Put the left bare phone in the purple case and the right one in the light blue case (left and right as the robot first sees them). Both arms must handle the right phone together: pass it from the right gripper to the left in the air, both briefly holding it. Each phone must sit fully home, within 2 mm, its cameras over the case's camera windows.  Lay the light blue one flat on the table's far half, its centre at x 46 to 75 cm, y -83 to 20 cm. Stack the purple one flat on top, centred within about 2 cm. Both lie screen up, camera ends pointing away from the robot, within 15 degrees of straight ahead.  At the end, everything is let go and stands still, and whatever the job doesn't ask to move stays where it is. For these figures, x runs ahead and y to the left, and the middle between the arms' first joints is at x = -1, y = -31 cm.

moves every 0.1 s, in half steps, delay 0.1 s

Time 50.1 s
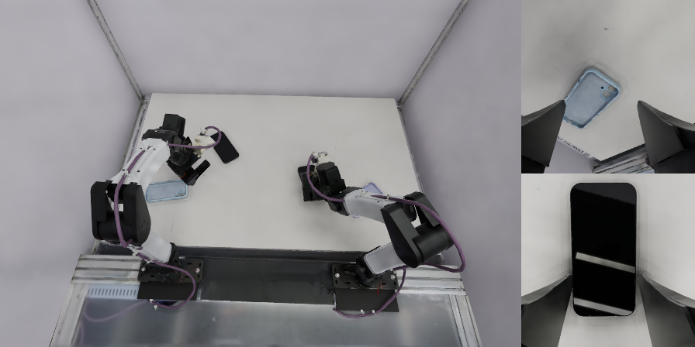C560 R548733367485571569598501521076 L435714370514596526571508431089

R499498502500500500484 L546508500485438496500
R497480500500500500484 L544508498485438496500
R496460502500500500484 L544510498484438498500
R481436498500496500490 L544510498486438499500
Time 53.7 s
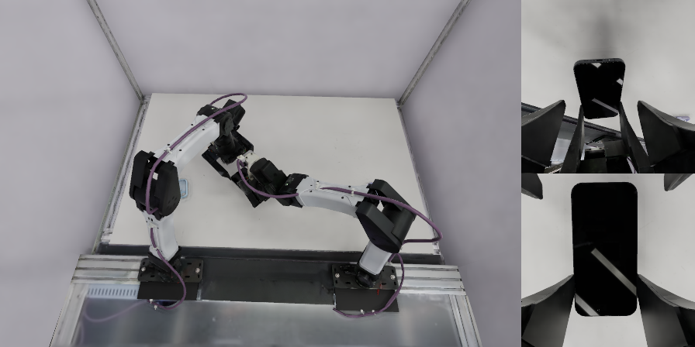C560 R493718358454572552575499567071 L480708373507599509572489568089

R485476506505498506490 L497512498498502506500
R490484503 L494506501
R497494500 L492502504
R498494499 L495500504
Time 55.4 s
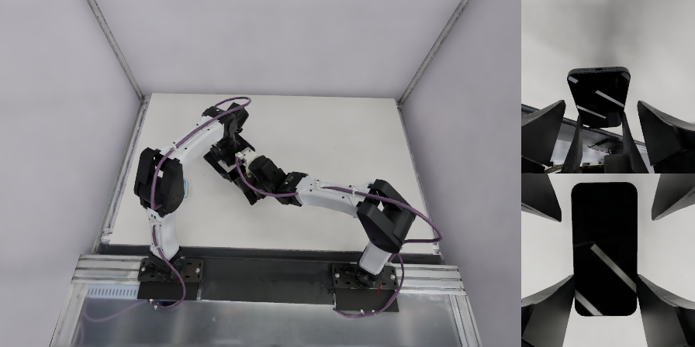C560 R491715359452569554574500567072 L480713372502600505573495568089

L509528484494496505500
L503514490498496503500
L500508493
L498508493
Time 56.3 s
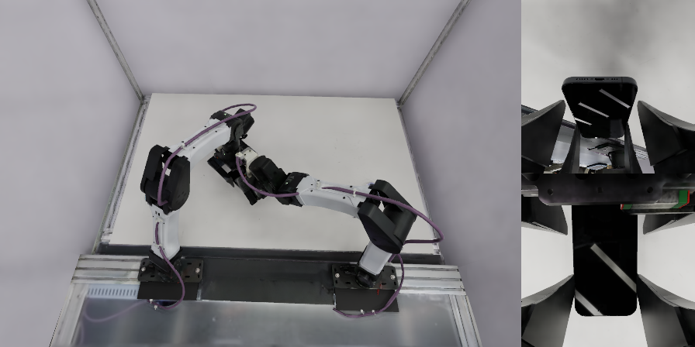C560 R491715359451569554574500567072 L481717370499600501573500568089

hold
L502496501501500498465
L502494501501500498465
L502494501501500498476
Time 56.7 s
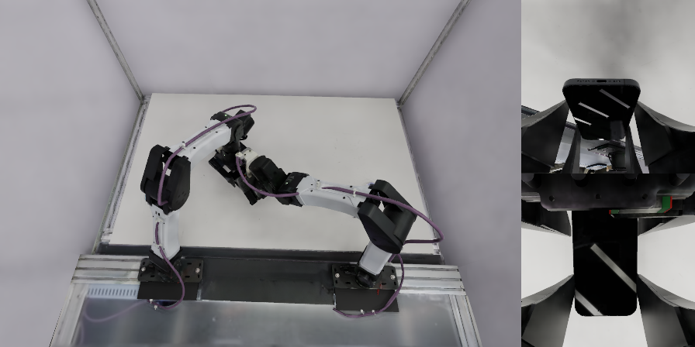C560 R491715359451569554574500567072 L481718369499600501573500569076

L500494500500500500484
L500494500500500500484
L500494500500500500484
L500494500
L500496500
L502496501
L502496501
R502500501498500499519 L502496501
R502500501498500499519 L502496501
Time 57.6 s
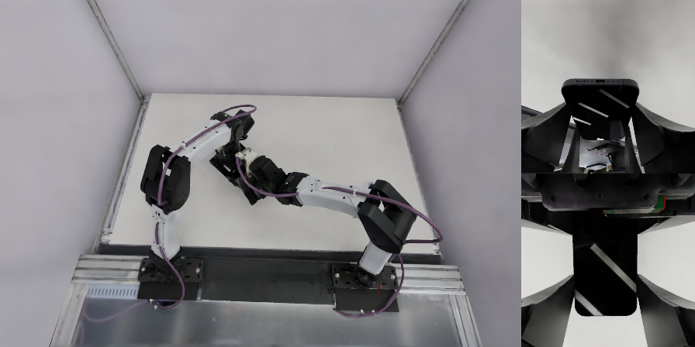C560 R491715359451569554574500567072 L481718370499600501573500569072

R500500500498500499517 L502496501
L503496502
L504496501
L504494501
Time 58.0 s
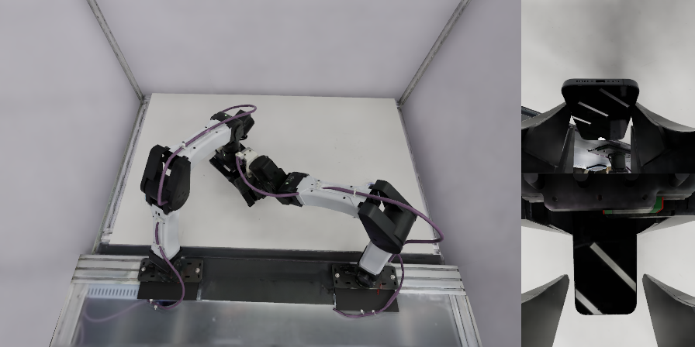C560 R491715359451569554574500567089 L481718370498600501573500569072

L504496501
R515492487 L487496513
R528484473 L470498523500498500490
R552476459498504499500 L444500528498492499490
R570474445496508499500 L420504529498486499490
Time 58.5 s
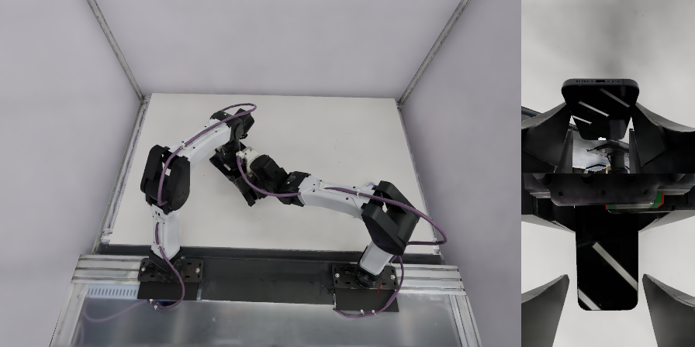C560 R492712359450568554574500567089 L481717371499600502572499569072

R567492448494508495500 L421508521497486500490
R576510460486518495500 L416510504497482500490
R585526472482526494500 L416510488497480500490
R597538476478532493500 L411508485498476499490
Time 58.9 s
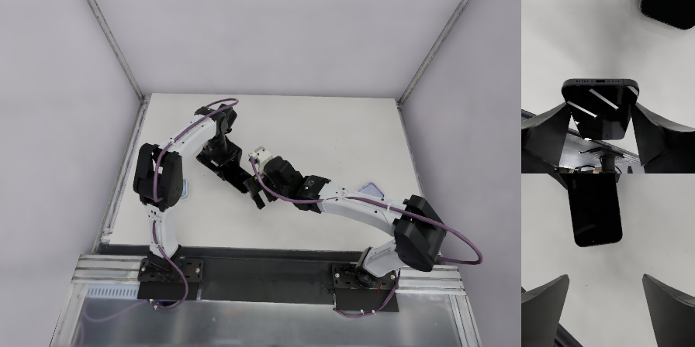C560 R500704352449565556575503566089 L469718375498600500564501577072

R607538486476542495500 L416506488501474498490
R611538499474548498500 L423508492501474498490
R584540499478540496500 L452510494501484498490
R587546498477540497500 L453512492500484497490
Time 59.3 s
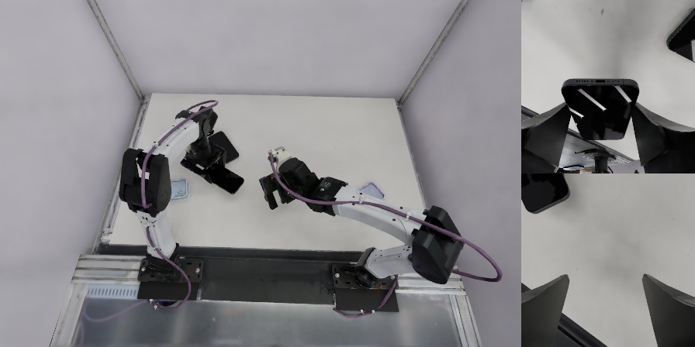C560 R513705352457569558585509552089 L457718373498600500554502584072

R589548495474542498500 L449514491500480497490
R576546493478534496500 L456512489500484497490
R585540497476540499500 L448510488500480497490
R585542494474540501500 L448510488501480498490
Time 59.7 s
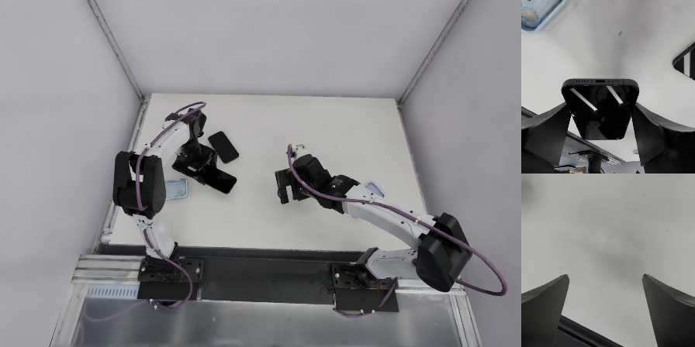C560 R523707354466573560593514535089 L451718372498600499547502588072

R571542489476532499500 L458510488500484497490
R581544489474536501500 L451512488498480499490
R581544486472538501500 L448512488500480497490
R566544483474530501500 L460514487498484499490
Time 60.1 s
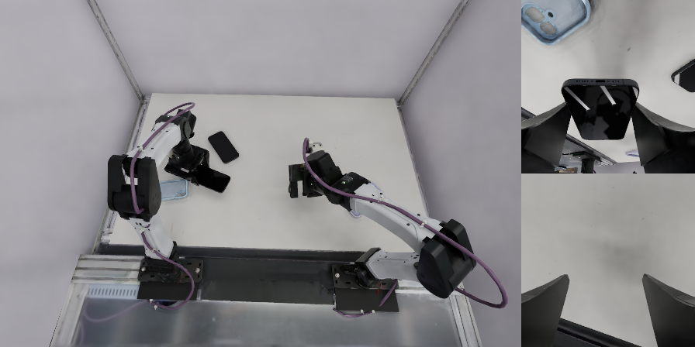C560 R533708355475576560597518518089 L444718372498600500540501592072

R577544485473536502500 L452512484498480499490
R577544481470536503500 L450512487500480497490
R563542480473530502500 L458512486498484499490
R573542483473534502500 L449512484498480499490
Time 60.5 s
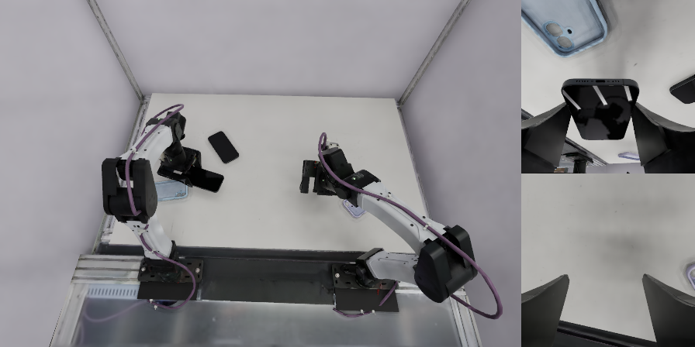C560 R544710357483580558598522498089 L438719371498600499531501595072

R575542481472536504500 L449514484500480497490
R560540481475528503500 L459514484500484497490
R572542482472534504500 L452514484498480499490
R571542479471534505500 L451514485500480497490
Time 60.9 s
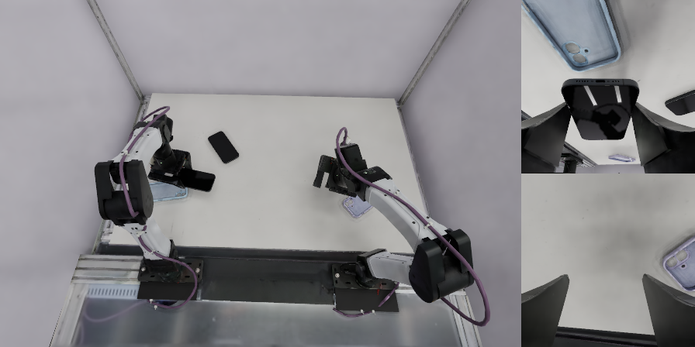C560 R554711358490583555596523482089 L431719370498600499523501597072

R556540480472528504500 L461514485500484497490
R566542483471534505500 L452514484500482497490
R567542485467536507500 L452512484500480497490
R551536486472528507500 L463512486500486497490
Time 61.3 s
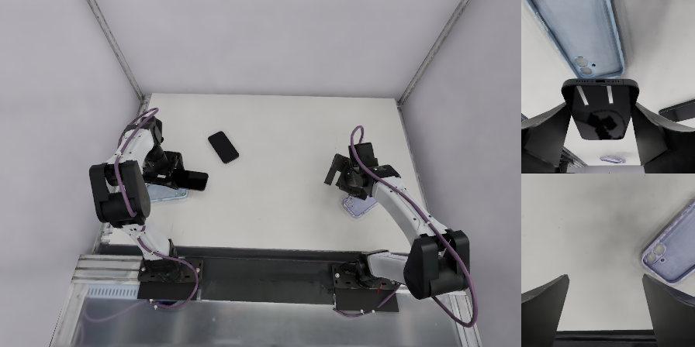C560 R565714358497587549590523464089 L424720369498600499514501599072

R563532490472534507500 L455514483497482498490
R563532490473534509500 L453518482498482496490
R550528490476528509500 L462516484498486496490
R563532490474534508500 L456520482498482496490
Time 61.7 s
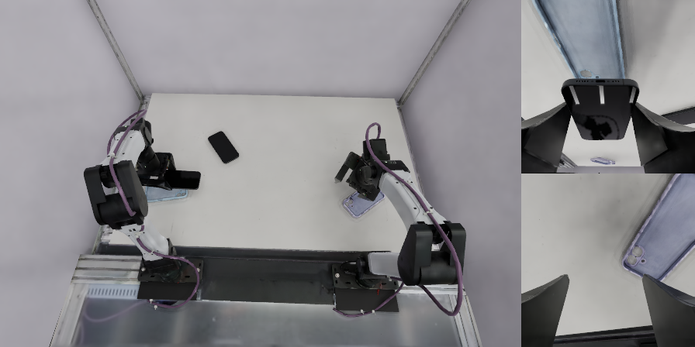C560 R576716359502591542582523447089 L417720368498600499505501600072

R561532486471536508500 L455520480497482498490
R547528488474530508500 L463520482497486498490
R553534487473532509500 L465530480497486498490
R543536480472528511500 L472538484498490496490
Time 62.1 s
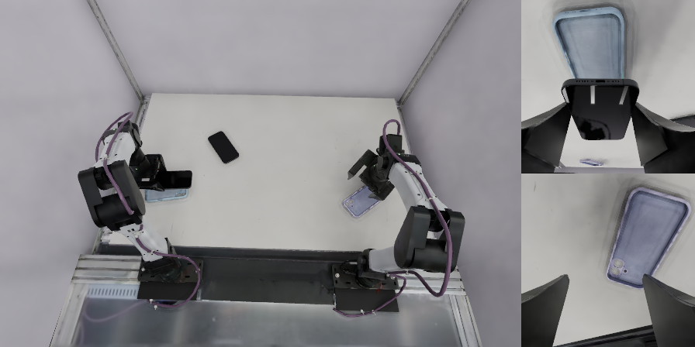C560 R586717361506593535571521433089 L411720367498600499496501600072

R545538481472528511500 L473544482496490495490
R532534481476522509500 L480538487496492495490
R515538477476516509500 L484536488495494496490
R504540475476512509500 L487540487495496496490
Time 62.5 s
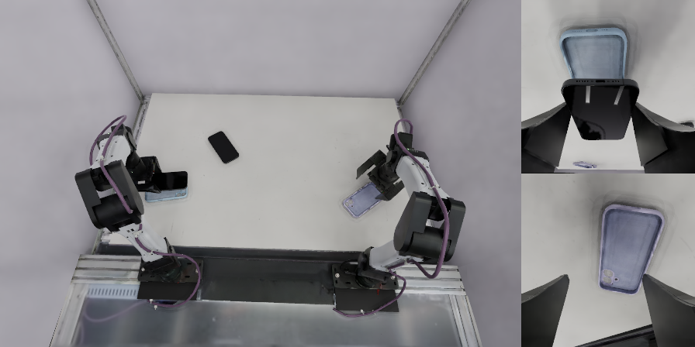C560 R593720361508596528563518424089 L407722367497600500491499600072

R504544475473512509500 L487542485494494495490
R503544472473510509500 L486542482492494494490
R505540474476510509500 L488542483492494494490
R503536472477510507500 L491540483494496495490
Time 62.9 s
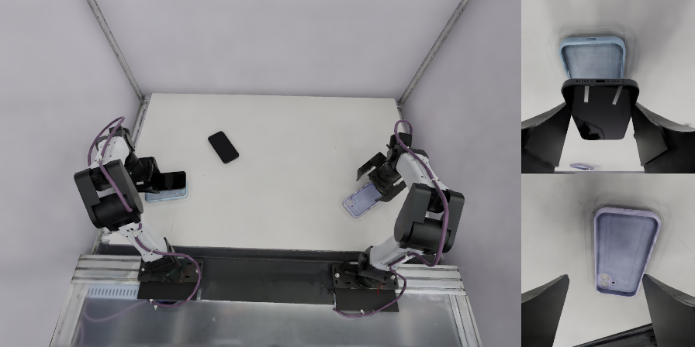C560 R594723360506597522560514421089 L405724367497600501489499599072

R502536474477510507500 L492540484494496495490
R502536474477510507500 L491540483492496494490
R502532474480508507500 L492536484492496494490
R499526474481508505500 L495534484492496494490
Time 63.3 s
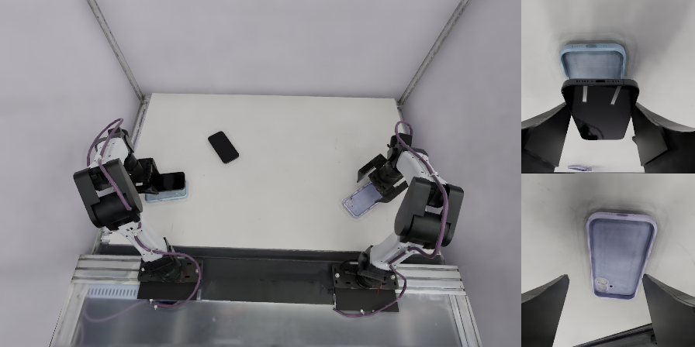C560 R595726360505598518558511419089 L404725366497600500487499599072

R497522475484506505500 L498530486494498495490
R495520476484504505500 L499528484494498495490
R497522475484504505500 L499528484494498495490
R495522474484504505500 L499528484494498495490
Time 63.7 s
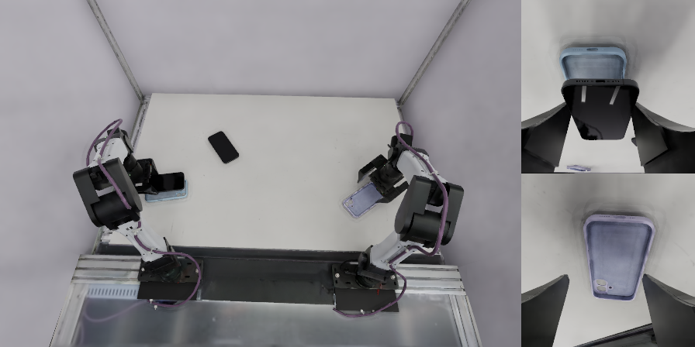C560 R595727360505598517557511419089 L403726366497600500486499599072

R495518476486504505500 L501526486494498495490
R498510483490504503500 L502518491
R498506489494502501500 L502508497
R499504494
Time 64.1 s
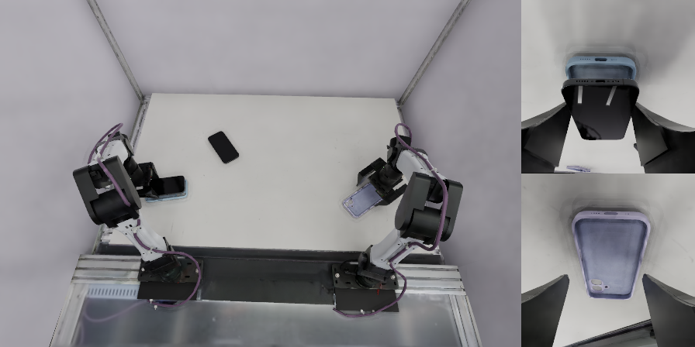C560 R595729358504599511556507417089 L403729364499600497485503599072

R500502497
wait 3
L501504498
L501510498
L501516498501502498490
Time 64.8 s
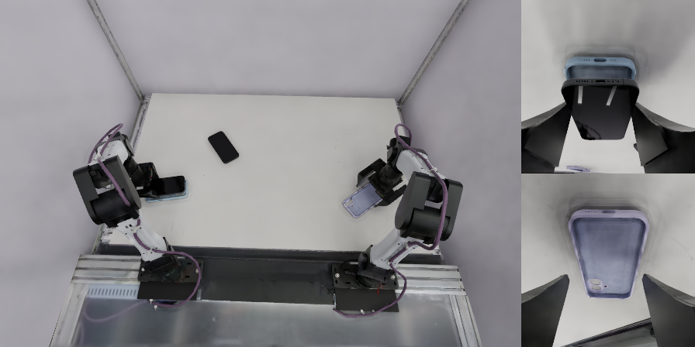C560 R594729357503599510555507417089 L403730364499600497485503599072

L500516500
L499512502
L498506503
L499504504
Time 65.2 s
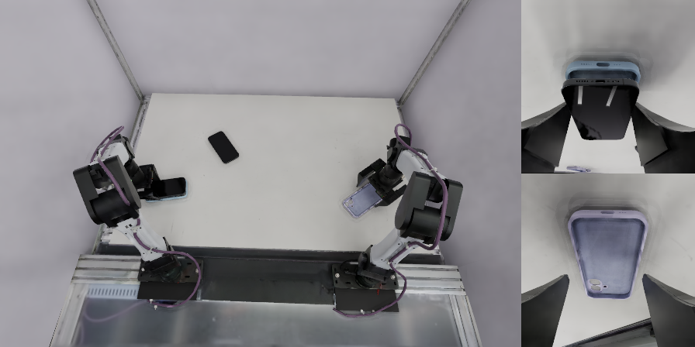C560 R595729357504599510555506417089 L403731364500600497485503599072

L498502503
hold
hold
hold
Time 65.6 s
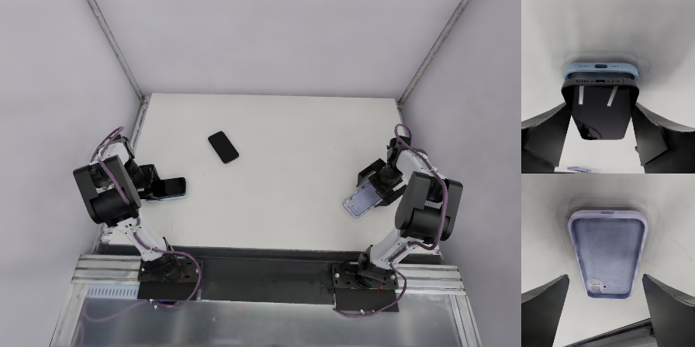C560 R595729357504599510555506417089 L403732364500600498486502599072

hold
hold
L500498503502500501515
L500498503502500501515
